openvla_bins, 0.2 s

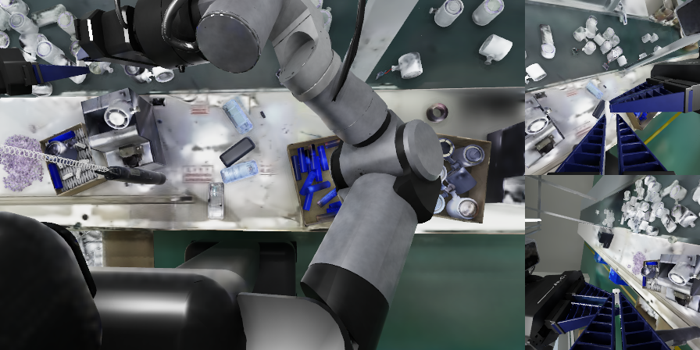R -266 -178 463, -89 -8 45, 45 -18 87, 8. L -276 -161 467, 65 -33 68, 76 25 -60, 14. Camera 855, -6 -10 -99

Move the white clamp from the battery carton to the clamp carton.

128 128 128 128 129 128 0 129 128 128 128 128 128 0
